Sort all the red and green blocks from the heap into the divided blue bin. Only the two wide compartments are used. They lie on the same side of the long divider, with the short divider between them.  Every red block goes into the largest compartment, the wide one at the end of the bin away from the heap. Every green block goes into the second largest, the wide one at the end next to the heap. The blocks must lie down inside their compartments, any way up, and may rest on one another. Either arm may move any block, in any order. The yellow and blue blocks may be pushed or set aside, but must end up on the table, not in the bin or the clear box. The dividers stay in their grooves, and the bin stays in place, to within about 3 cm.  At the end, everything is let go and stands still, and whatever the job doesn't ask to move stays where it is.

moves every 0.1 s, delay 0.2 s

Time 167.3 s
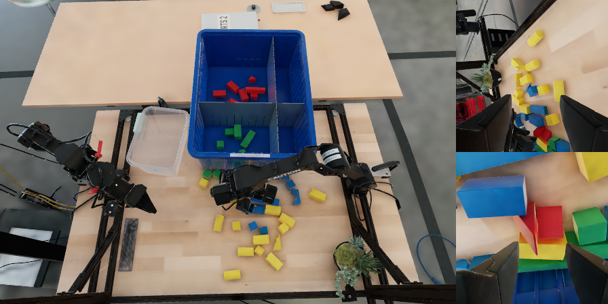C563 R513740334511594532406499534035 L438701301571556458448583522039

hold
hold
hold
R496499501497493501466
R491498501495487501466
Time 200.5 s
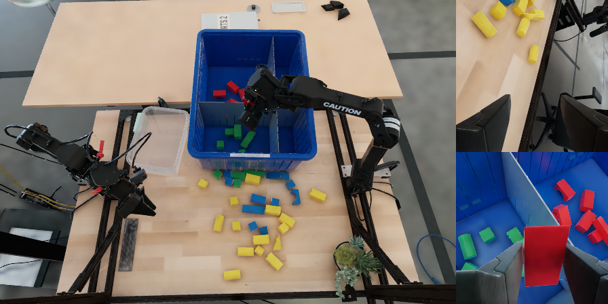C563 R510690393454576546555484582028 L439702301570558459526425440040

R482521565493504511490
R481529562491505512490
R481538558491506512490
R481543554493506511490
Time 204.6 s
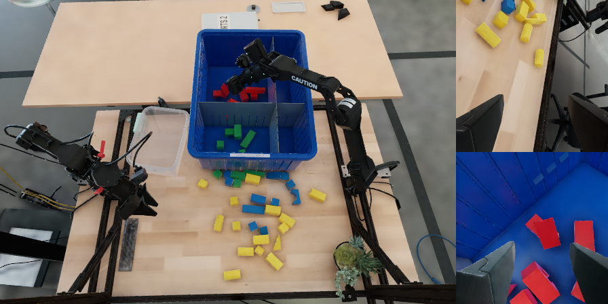C563 R500711434438571535564520574041 L441703303571561464520434427052

R526470440510488487500 L522520519544520498500
R527480437509489488500 L521520519543522501500
R527488434509488487500 L521519519543523503500
R527496433507487489500 L521519520541524506500
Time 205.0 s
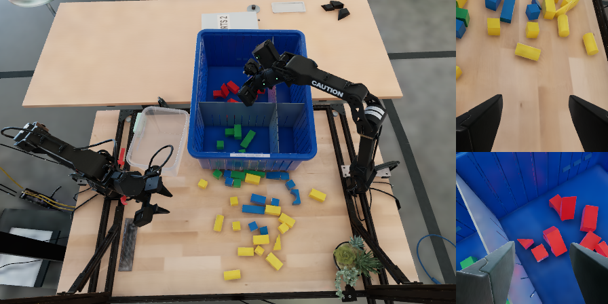C563 R509696411443575534551500586041 L449712310564575487496486401053

R528498432505487491500 L521519519540526509500
R528500433503487494500 L522519520539527511500
R528502433502486495500 L522519519538528513500
R529501434502484498500 L522519520536528515500
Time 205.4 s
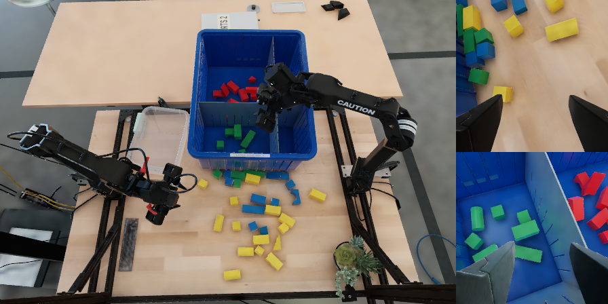C563 R519693388447579532535487593041 L456719317556582508466532412053

R529501434502483500500 L521519520535529517500
R530505433501481502500 L521520520534530519500
R530506433501479504500 L522520520533530521500
R531508434500476507500 L522519520531530523500
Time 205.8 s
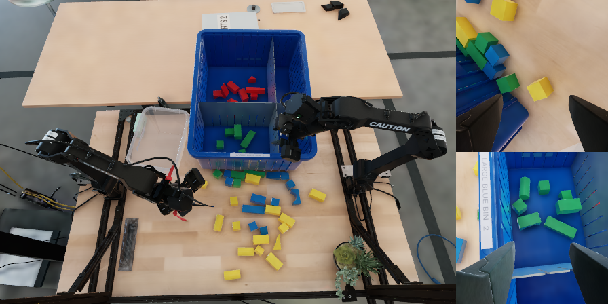C563 R533693358443580521511482598041 L465728327543585532423553464053

R531509433499473508500 L522519520530530524500
R532510435496471511500 L519517518525526522488
R532510435494470513500 L517515516521523521488
R529508443493472512500 L513511512515517516492
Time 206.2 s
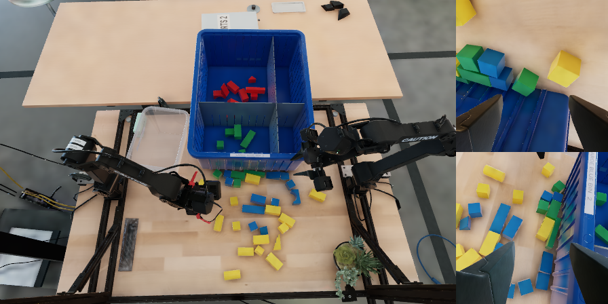C563 R544695334434575502483482597041 L472736334533581548406531513053

R526507450493475511500 L510507509510513512500
R520505464494481508500 L505503504505506506500
R515504473495486506500 L501501501
R508502487497493503500
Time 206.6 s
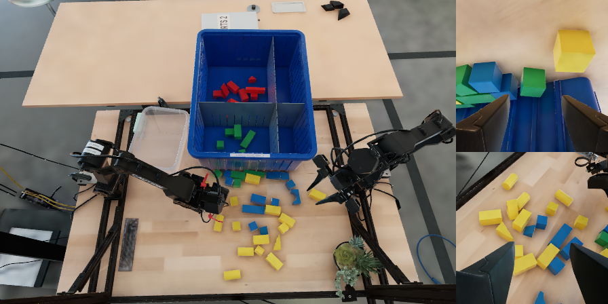C563 R557699311428562468450486585041 L477741340527577557409502541042

R503501495
hold
hold
hold
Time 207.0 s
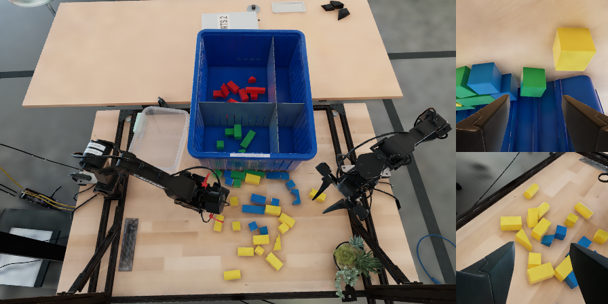C563 R561700305430556456440487579041 L477741340527577558410499543042

L503506505
L506512510
L507517513
L507517513
L507517513
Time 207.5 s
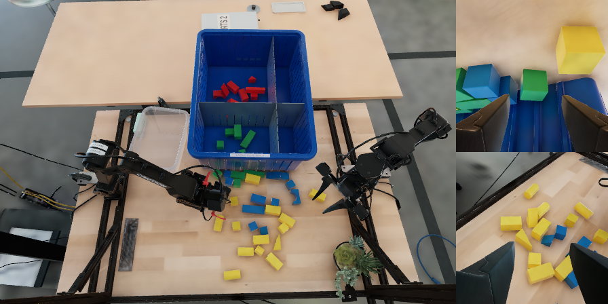C563 R561700305430556456440487579041 L478744343527577558409499543042

L507517512
L506515511
L506513510
L503508505500500500470
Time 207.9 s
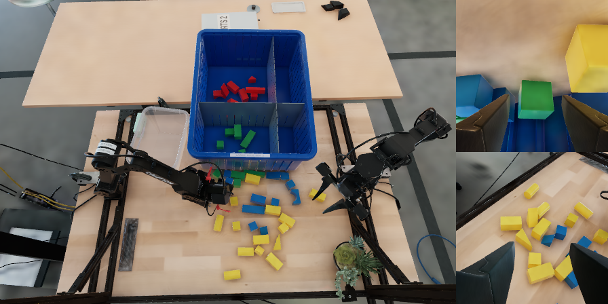C563 R561700305430556456440487579041 L481751348527577558410499543042

L501502501500500499470
L499500499500500500481
L500500500500500500485
L500500500500500500485
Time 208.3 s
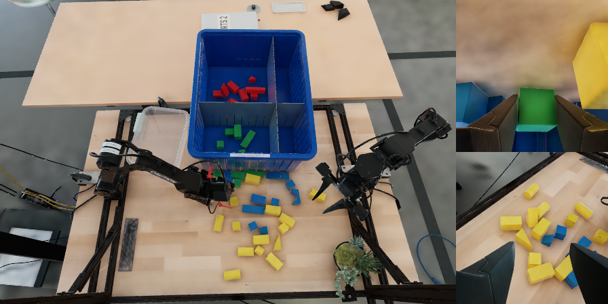C563 R561700305430556456440487579041 L482754350527577558410499543028

L500500500500500500485
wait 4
L499486498
L498471496
L500455485501499497490
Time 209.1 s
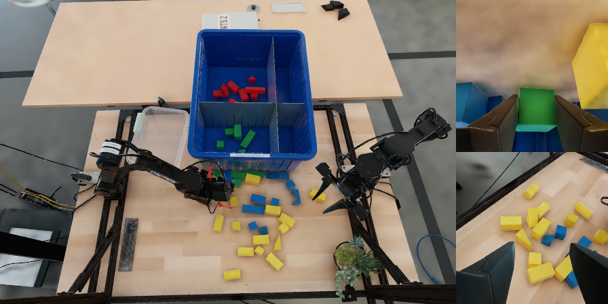C563 R561700305430556456440487579041 L482754350527577558410499543028

L502445476502497495490
L506436468500497494490
L507435467497498495490
L510435474488490488490
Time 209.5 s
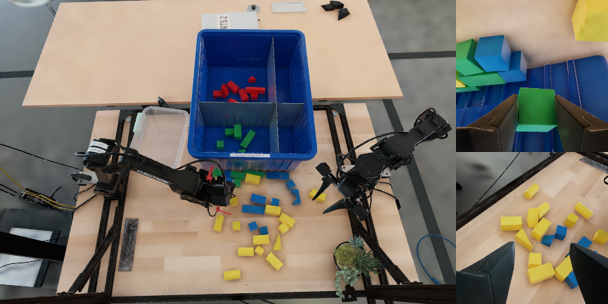C563 R561700305430556456440487579041 L483735343529575560409503541028

L512435481481481482490
L510447493476472478490
L508460501475468477490
L506473508475465478490
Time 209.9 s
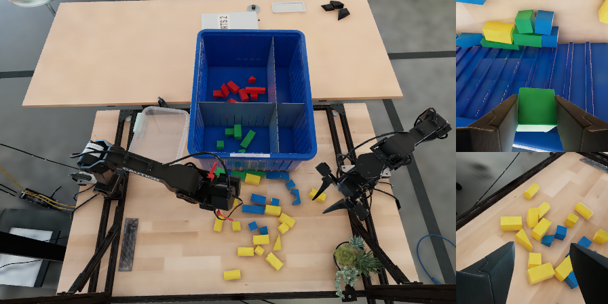C563 R561700305430556456440487579041 L488709333533578552406526521028

L506477510475464478490
L506482513476462479490
L505485514476461479490
L505488515477461481490
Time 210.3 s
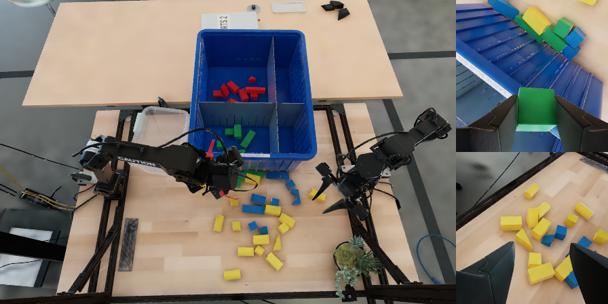C563 R561700305430556456440487579041 L491698336536583543423553464028

L505490516477461482490
L505492518477461482490
L504495518478460483490
L505497519478459484490
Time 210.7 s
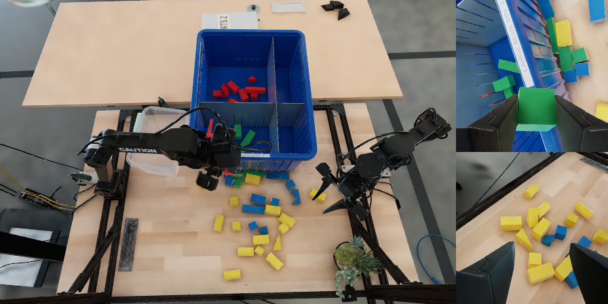C563 R561700305430556456440487579041 L493693343537585539473549417028

L505499520478459484490
L505502520478459485490
L505504521478458486490
L505507521479458487490
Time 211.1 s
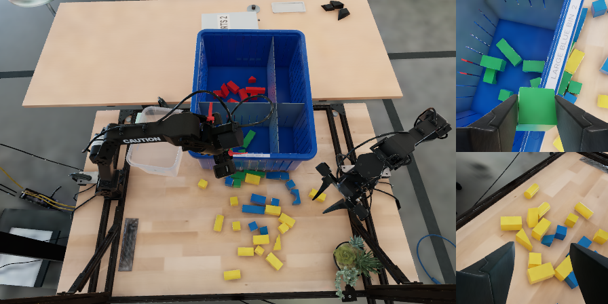C563 R561700305430556456440487579041 L495692351536586535534523409028

L505509523479458488490
L506516524479457490490
L506519525480456491490
L506527528481455493490
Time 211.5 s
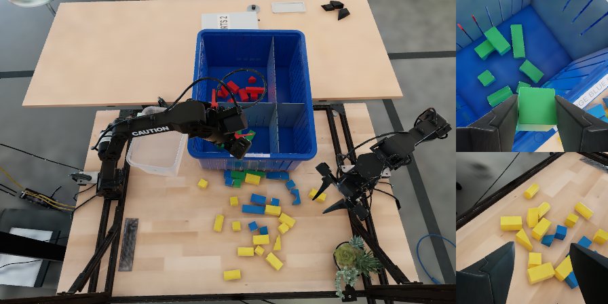C563 R561700305430556456440487579041 L496695360532589532582491443028

L507532529481456494490
L504547533483456499490
L502559534485457503490
L497567528488461506490
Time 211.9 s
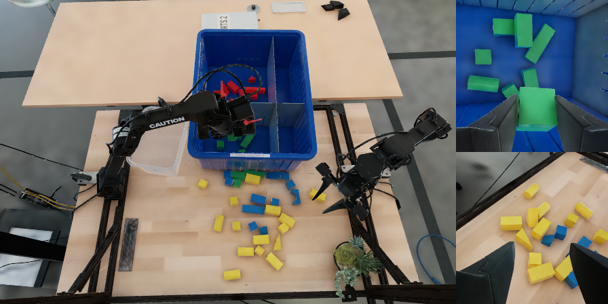C563 R561700305430556456440487579041 L498707372523594526597475506028

L493568519489466507490
L494559509492478505490
L498552503494487503490
L501537500497495501490
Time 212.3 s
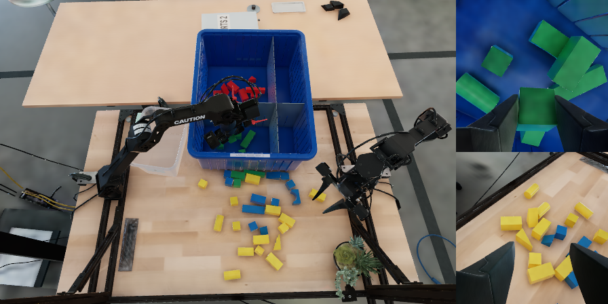C563 R561700305430556456440487579041 L496733382504598518581487557028

L503525498
L502512499500499500514
L501503499500500500514
L500500500500500500512
